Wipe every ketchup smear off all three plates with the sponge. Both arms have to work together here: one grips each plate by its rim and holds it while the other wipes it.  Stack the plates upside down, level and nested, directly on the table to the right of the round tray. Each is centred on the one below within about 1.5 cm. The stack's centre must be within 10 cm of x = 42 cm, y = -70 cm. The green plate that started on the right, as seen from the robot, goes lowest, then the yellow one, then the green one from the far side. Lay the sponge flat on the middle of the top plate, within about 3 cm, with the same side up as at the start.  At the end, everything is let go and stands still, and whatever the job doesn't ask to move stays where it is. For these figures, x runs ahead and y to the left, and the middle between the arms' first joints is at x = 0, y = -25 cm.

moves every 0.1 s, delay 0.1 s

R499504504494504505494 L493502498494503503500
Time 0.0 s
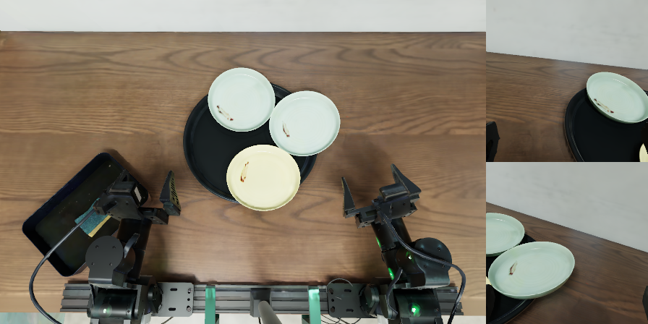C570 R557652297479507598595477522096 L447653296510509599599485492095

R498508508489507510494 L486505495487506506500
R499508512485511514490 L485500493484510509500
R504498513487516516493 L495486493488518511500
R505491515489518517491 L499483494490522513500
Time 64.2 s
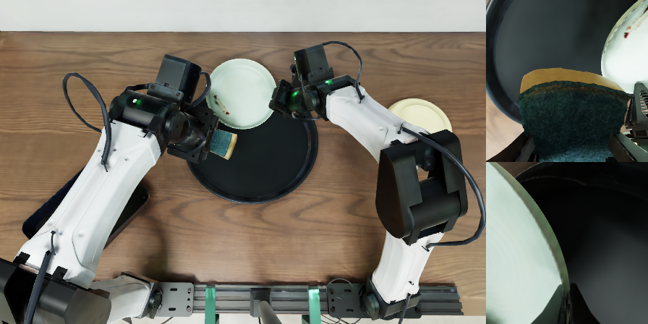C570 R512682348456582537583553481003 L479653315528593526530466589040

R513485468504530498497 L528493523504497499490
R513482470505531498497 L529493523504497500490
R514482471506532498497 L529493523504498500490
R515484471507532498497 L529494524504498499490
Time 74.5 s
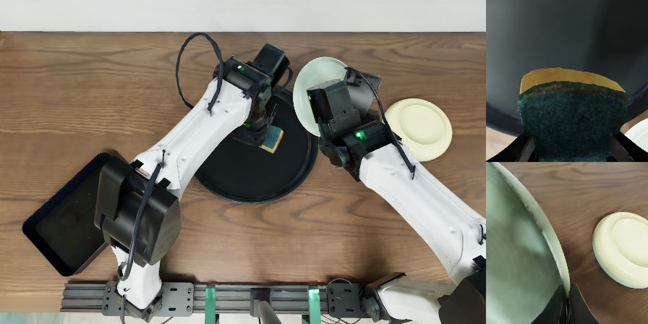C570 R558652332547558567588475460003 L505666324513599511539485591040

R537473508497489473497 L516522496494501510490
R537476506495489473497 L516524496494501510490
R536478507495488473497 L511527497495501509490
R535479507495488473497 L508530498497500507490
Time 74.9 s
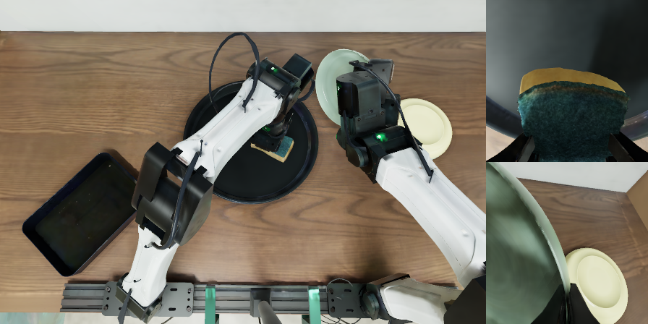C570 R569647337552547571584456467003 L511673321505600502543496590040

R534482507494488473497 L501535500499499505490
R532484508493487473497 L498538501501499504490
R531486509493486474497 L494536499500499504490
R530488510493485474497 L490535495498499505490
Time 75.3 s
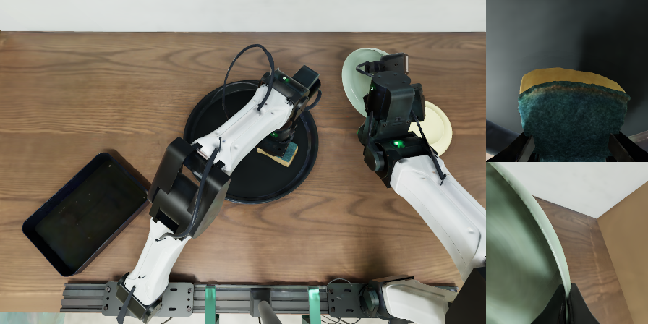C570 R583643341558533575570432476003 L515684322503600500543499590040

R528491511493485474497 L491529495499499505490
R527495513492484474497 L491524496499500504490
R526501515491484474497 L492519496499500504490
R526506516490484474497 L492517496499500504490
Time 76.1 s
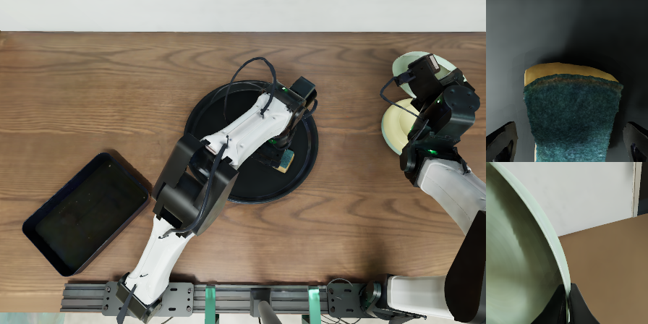C570 R608640347555512582532406492003 L514691321502600499543500590071

R521500519494483475497 L492487497500500504500
R519494520496483476497 L493472498500500503500
R511487519498485481497 L496469502
R501493515501488487497 L497469505504500500500
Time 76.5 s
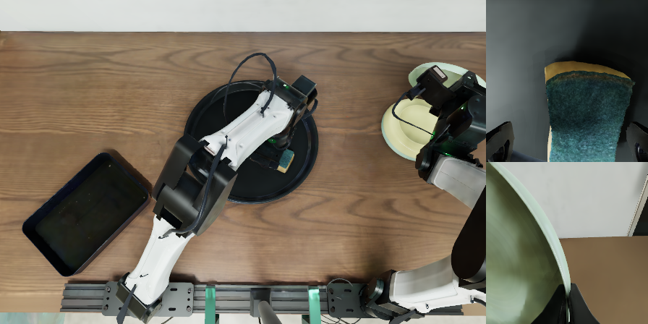C570 R619645350549509587510401504003 L513689319499600496543505590076

R493500511504490492497 L493470502503500500500
R493509508503493496497 L493469503504501500500
R494516504501495499497 L493468504505501499500
R495515501501496500497 L491470504506501499500
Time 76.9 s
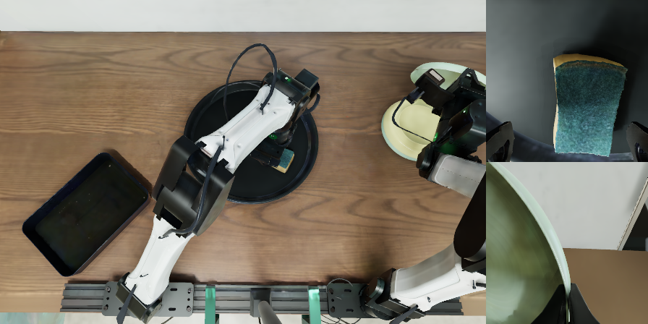C570 R620647353543503590499400504003 L513684319498600494543506590076

R495513500501496500497 L488471504506502498500
R495510500501496500497 L487474503505503499500
R495508500501497500497 L485478501504503500500
R496507501501497500497 L482483500503502501500
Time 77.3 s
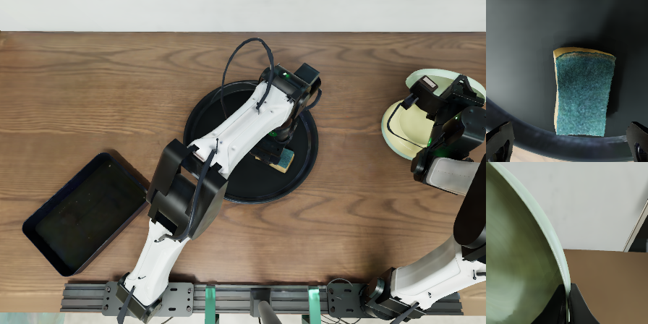C570 R619652353542504591499400505003 L513678319500600497544503590076

R496506501501497500497 L481485499503502501500
R496507500501497500497 L480485499502502501500
R496504500501497500497 L482486500502501501500
R496502501501497500497 L484488500
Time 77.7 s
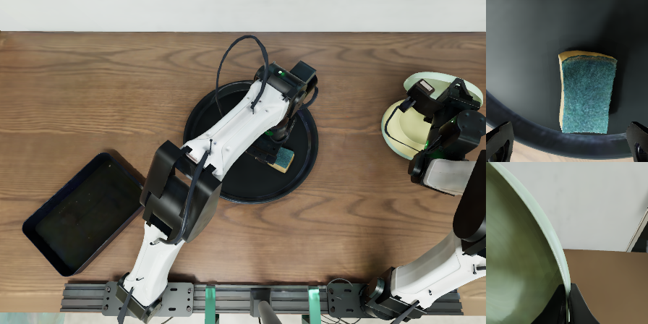C570 R619655353542504591499400505003 L511676319500600497546503589076

R496500501502497500497 L486490499
R496499501502497501497 L488491499
R496500501501497501497 L488491499
R496499501501497501497 L488490499
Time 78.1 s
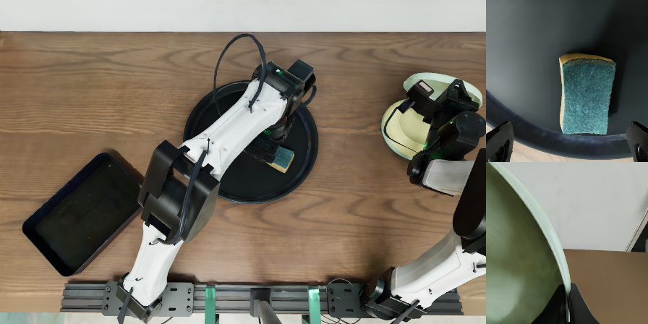C570 R619655353542503591498400504003 L510676319500600497546503589076

R497499501 L490491500
R497499501 L493494501
L496499500
L498502500
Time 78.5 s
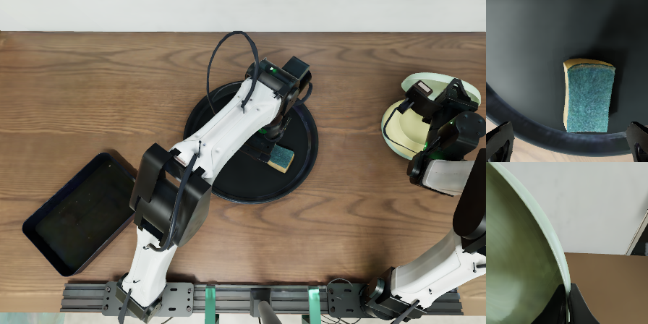C570 R618655353540503592498400504003 L507673319500600499546501589076

L500502500
hold
hold
hold
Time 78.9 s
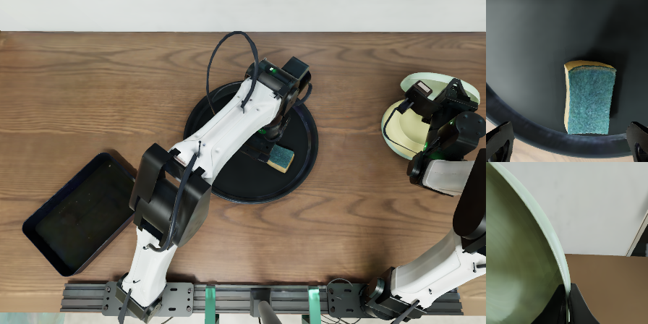C570 R618655353539503592499400504003 L507673319499600499546501589076

hold
hold
R499502495499501500514 L487498497500502500500
R496505490497501501506 L474494493500504500500
R491513479495501503507 L465488491501506500500
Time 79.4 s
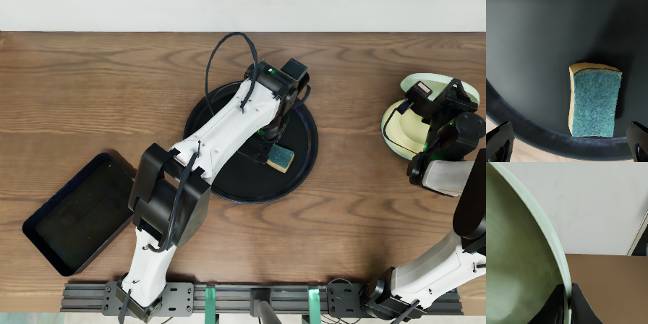C570 R618657352539504592500400505009 L504674317498600497547504588076

R487513473494501503500 L465482494503507498500
R485514470494500503507 L467482495504508497500
R486513472495500503505 L468486494503509498500
R490506481 L478491497502507499500
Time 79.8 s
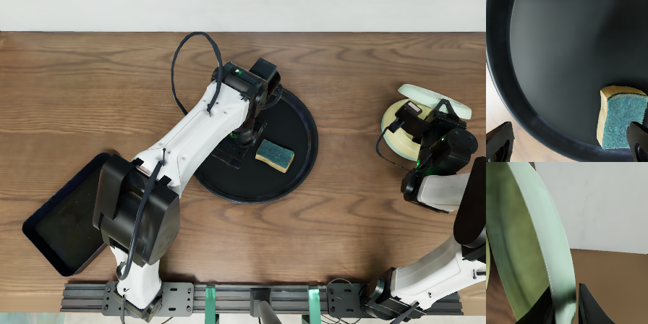C570 R615665344539514591504401513015 L493670314498600497550504587076

R490508483498501501500 L480492497502507499500
R489511482499501501500 L477492495502507499500
R490512483498501501500 L478492496502506499500
R489519484496501502500 L478489497502506498500
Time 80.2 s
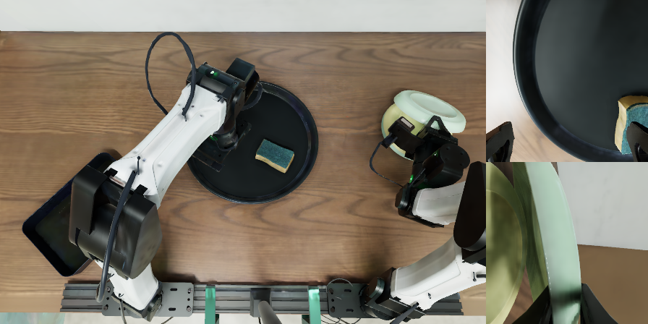C570 R611672335539521590508402519017 L483667311498600496555504584076

R488527483495501503500 L477490496502507499500
R488531483494500503500 L478493495501507499500
R489525484494500502500 L474491494501507499500
R490516486495500502495 L470490492501508499500
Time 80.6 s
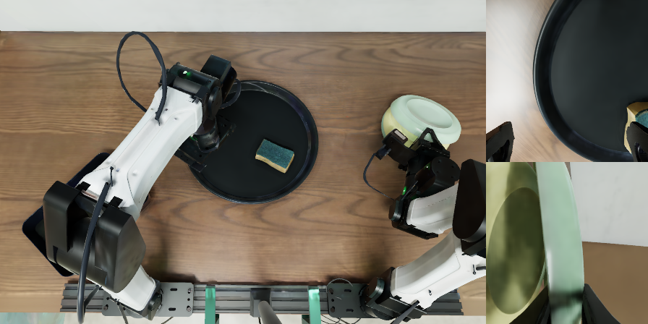C570 R609677330539523589510403521019 L475664310499600498558502581076

R491512489496500501495 L465488490501509499500
R492511491496500501495 L464488489501509499500
R493509493494500502514 L465488490501510499500
R493507495492500503506 L465489490500510500500
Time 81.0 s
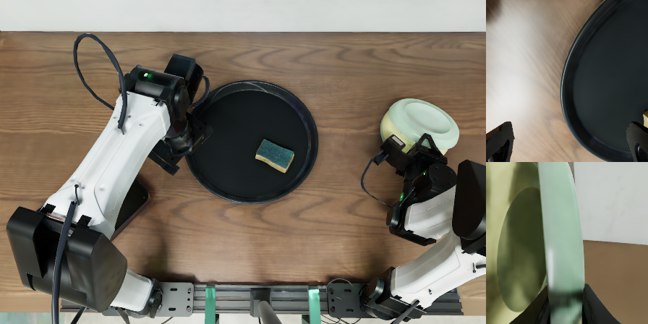C570 R607679327539525589510403522021 L463660307500600499562501578076

R494498497494500502512 L465490490500511500500
R497481503500500500508 L465490490500511500500
R495486497495500502513 L477494493501509500500
R492492491491500504508 L490497497501507500500
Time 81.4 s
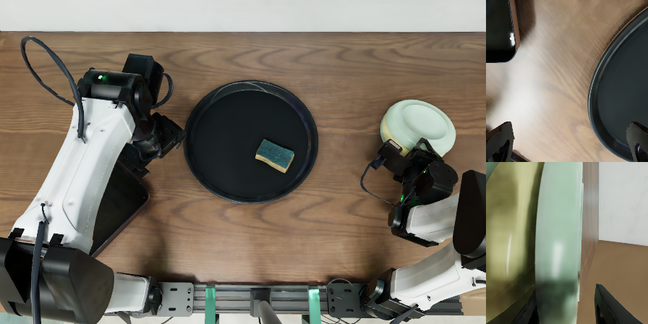C570 R606684324538537585516407534037 L450656304500600499567501575076

R490493489490500504506 L499500498500506500500
R489499488489500505500 L500501499500503499500
R488497485487499506500
R488488484487499506500
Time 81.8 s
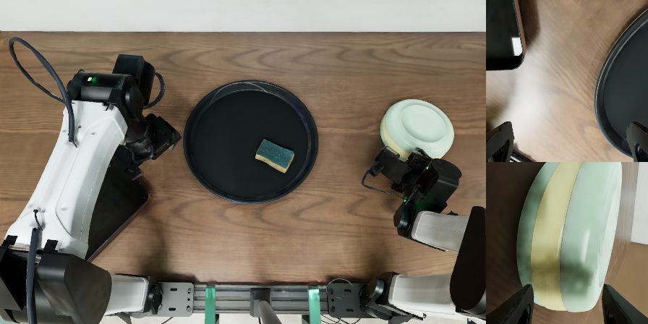C570 R602688316533557575524418552045 L449656304500600499570501571076

R485470492492499504500
R485459502497499502500
R487462507501500500500
R491466511502500499500
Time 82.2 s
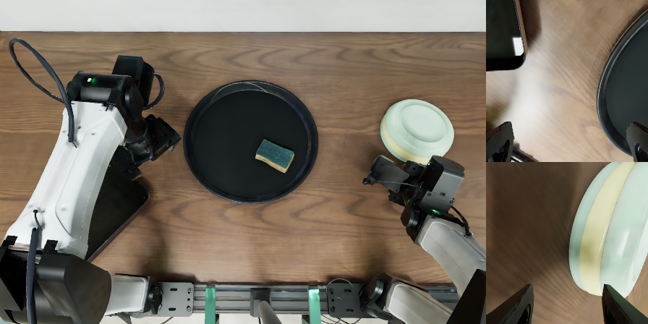C570 R596686308527572564530431566045 L448656303500600499571501571076

R493470512
R494470513502501498500
R495471513503501498500
R497473512503501498500
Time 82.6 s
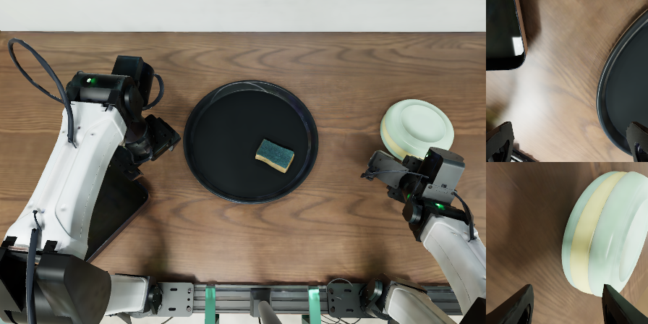C570 R593682309526575561531434568045 L449656303500600499571501571076

R497474511503500498500
R496475511503500498500
R496474511503499498500
R496475511503499498500
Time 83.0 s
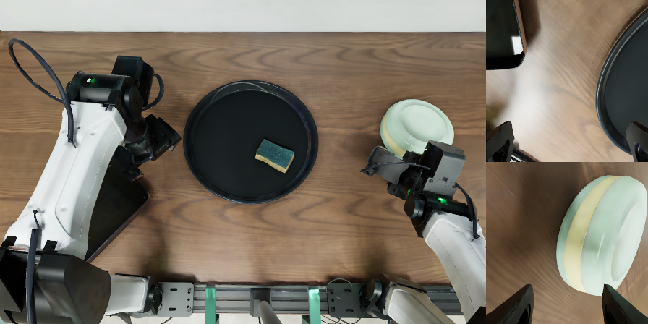C570 R592679310526576560532435569045 L449656303500600499571500571076

R498478510504499498500
R498480509504500498500
R499483508504500498500
R499482508504499497500
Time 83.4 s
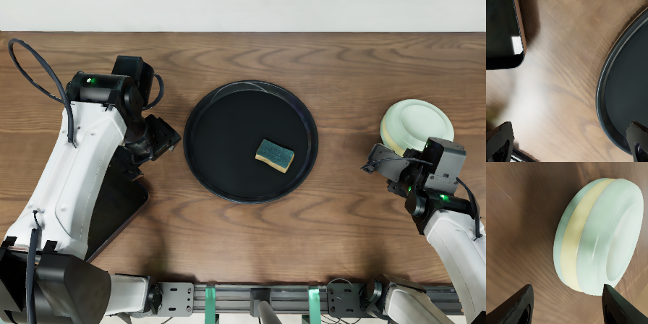C570 R592677310526576559533435569045 L449656303500600499571500571076

R499482508504499497500
R499483508504499497500
R500486507503499498500
R500493503
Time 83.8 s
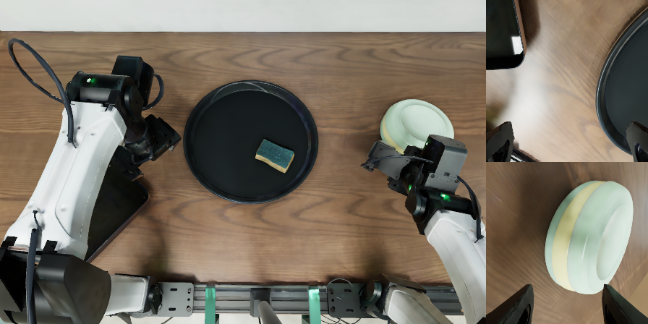C570 R591674312527574561532433567045 L449656303500600499571500571076

R500497501
hold
hold
hold
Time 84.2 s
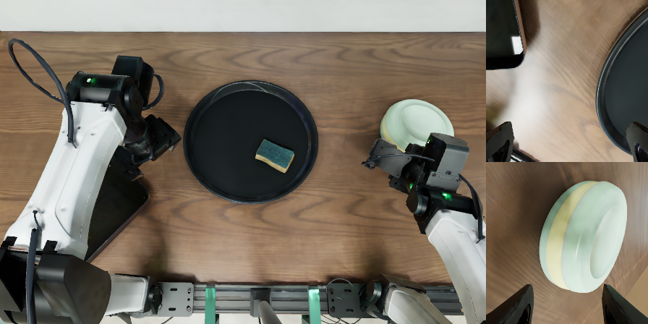C570 R591673312527574562531433567045 L449656303500600499571500571076

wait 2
R507502510498499501500
R515504519495500502500
R521509526492500503500
R523514525490500505500
R522515525491499505500
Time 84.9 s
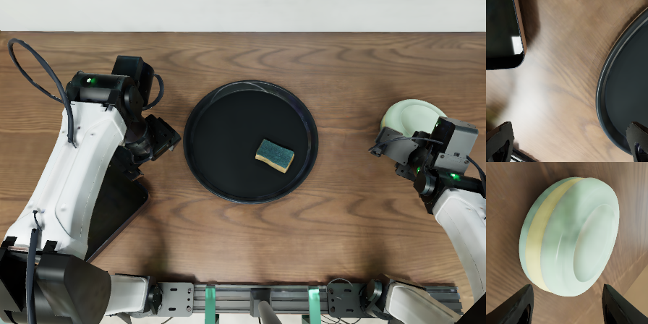C570 R596672319527576559532435569045 L449656303500600499571500571076

R522514526492498506500
R521515525491498506500
R522515525491499506500
R522516526491499506500
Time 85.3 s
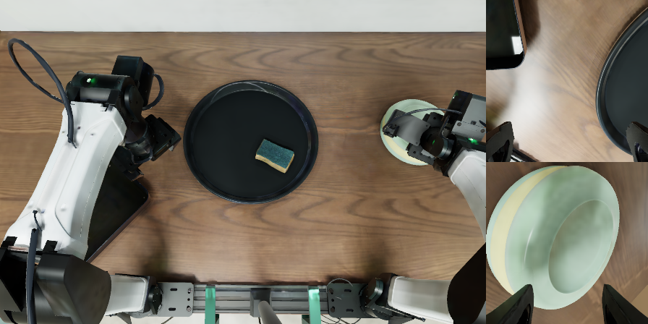C570 R604674328524582551534443575045 L449656303500600499571500571076

R522516526492499506500
R515522516494499505500
R508528506496499504500
R501535496497499504500
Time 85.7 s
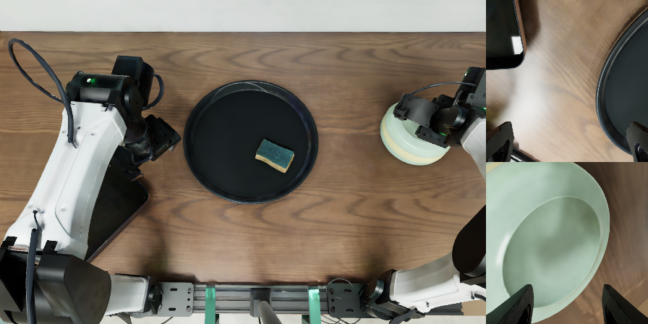C570 R609676337521586546536449578045 L449656303500600499571500571076

R500538493498500503500
R496542483496500504500
R492546475493500505500
R491538474493500505500
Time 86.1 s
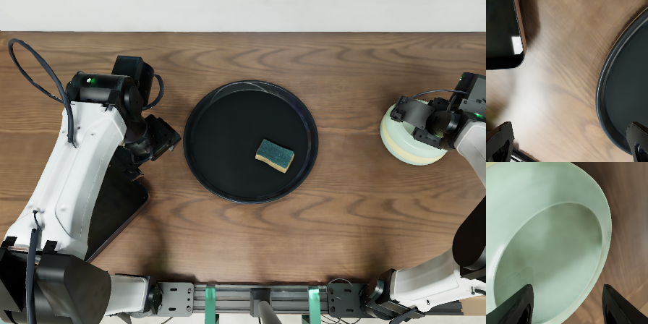C570 R610680338522584549535446577045 L449656303500600499571500571076

R491529475494500504500
R492523478495500504500
R493516482497500503500
R495514484497501503500
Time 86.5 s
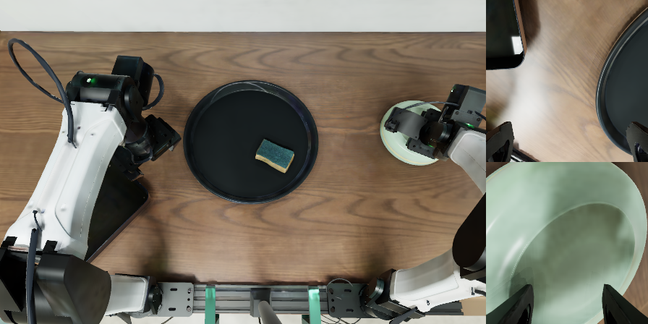C570 R608685333521586546535449579045 L449656303500600499571500571076

R496513486497501503500
R497504487497501503500
R497496487498501503500
R497483489498501503500
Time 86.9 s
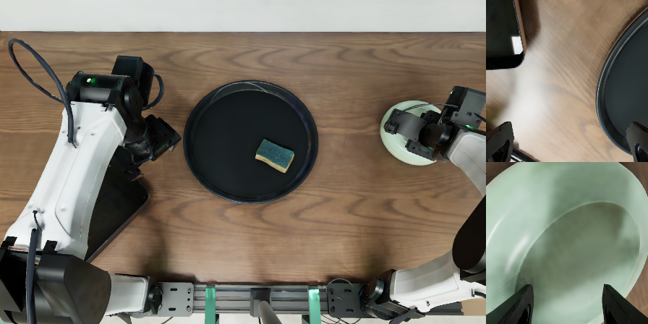C570 R607685332520587545536451580045 L449656303500600499571500571076

R499470494
R502459501
R503452504504501500500
R502467503504500500500
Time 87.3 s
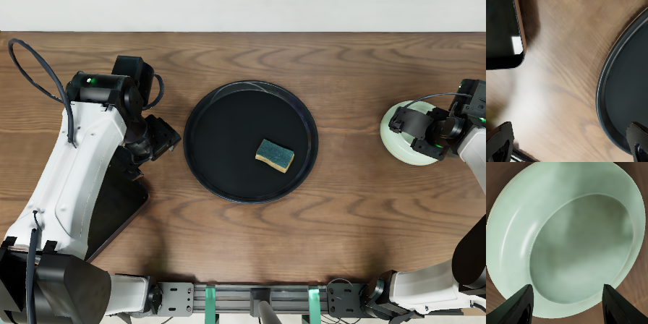C570 R606677329519589541536455581045 L449656303500600499571500571076

R502484502503500501500
R501498499
R500502498
R501502499
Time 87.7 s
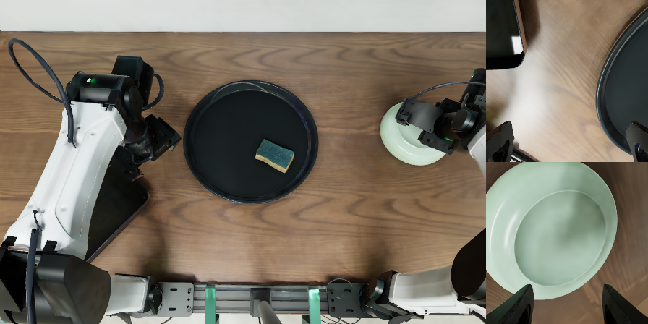C570 R607670330520588544536452580045 L449656303500600499571500571076

hold
R501502499
R501502499
hold
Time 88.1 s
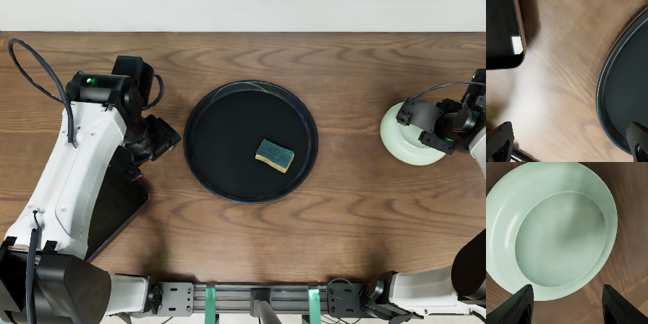C570 R607670330519588544536452580045 L449656303500600499571500571076

hold
hold
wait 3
R486501497498500502500
R472500495497500505500
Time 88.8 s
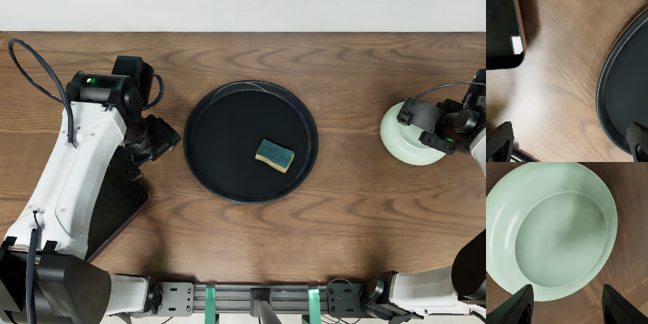C570 R607670330518588544537453580045 L449656303500600499571500571076

R461498495497501507505
R454494497498501508505
R454491497499502508505
R455490497499503508500
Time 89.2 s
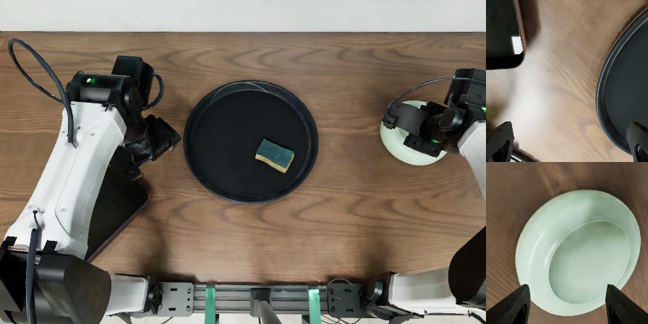C570 R597672327512592538537460584049 L449656303500600499571500571076

R455489498500503508505
R455489499500503509500
R455488499500503509505
R454489499500503509500
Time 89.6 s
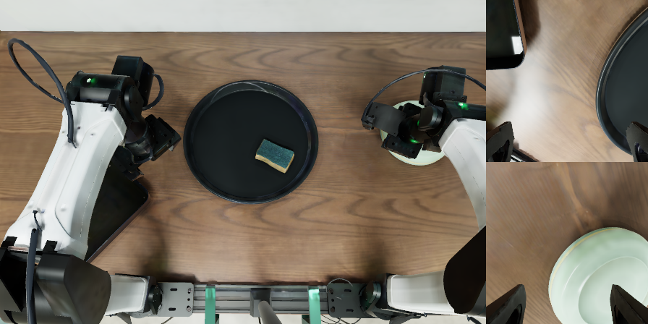C570 R583672325505594533540468586055 L449656303500600499571500571076

R453490498499503509505
R453491497499503510500
R454492498499503510505
R454493497499503510500
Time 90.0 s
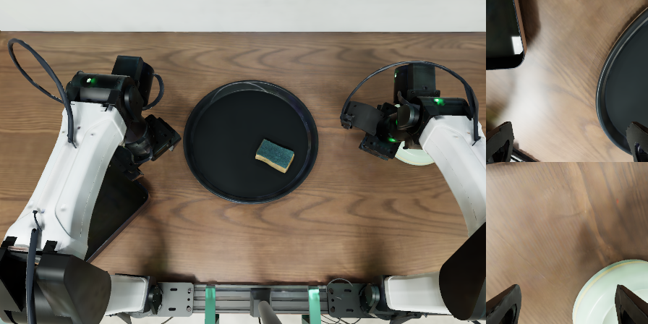C570 R569671323497596528541475588061 L449656303500600499571500571076

R453494496498503510505
R452496495497503510500
R452498495496503510505
R452501495496503510500
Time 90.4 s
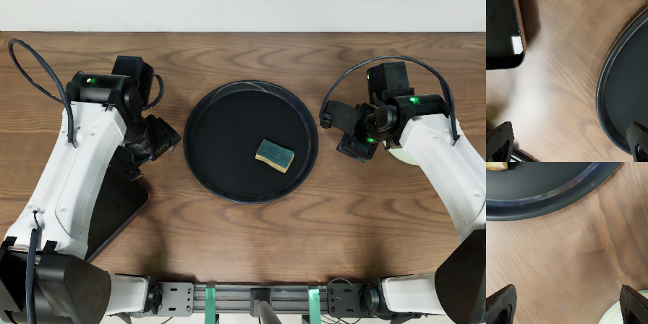C570 R553670322488596526543482588068 L449656303500600499571500571076

R453504494494503510505
R453507494493503510500
R455508494493503509505
R460507494494503508500
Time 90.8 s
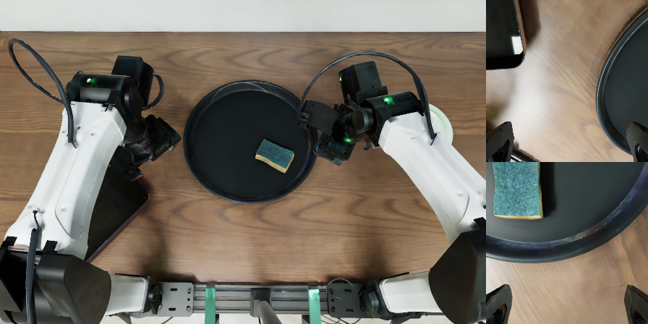C570 R541669320480595523544488589073 L449656303500600499571500571076

R466506495495503507500
R476504498496503506500
R479504499497503505500
R480504500497502504500
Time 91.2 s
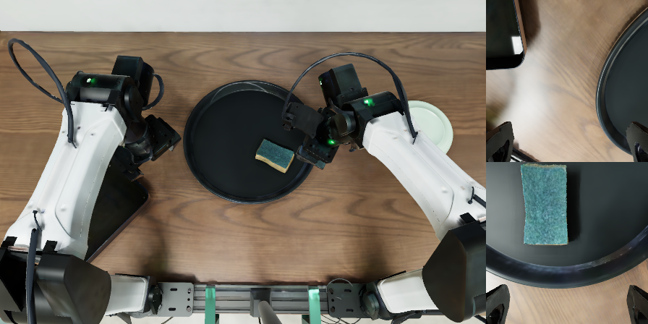C570 R531671318474595518546495589076 L449656303500600499571500571076

R479505499497501504500
R481505499497501503500
R483505499498501503500
R483504500498501503500
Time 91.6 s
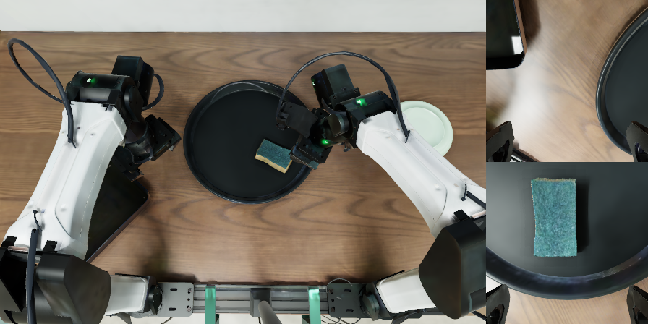C570 R528671318472594517546498589076 L449656303500600499571500571076

R483504500498501503500
R483504499498501503500
R487504500
R490504500
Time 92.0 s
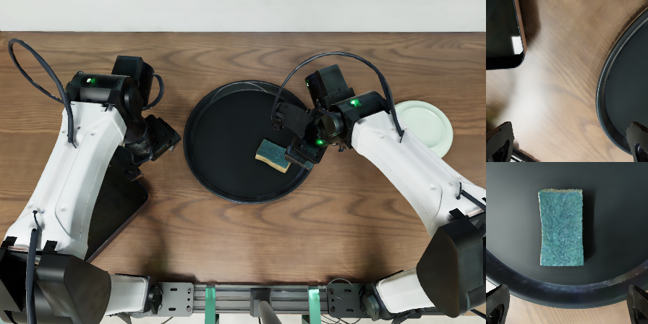C570 R524671317470594516546500589076 L449656303500600499571500571076

R492504501
R492504500
R492504500
R492504501
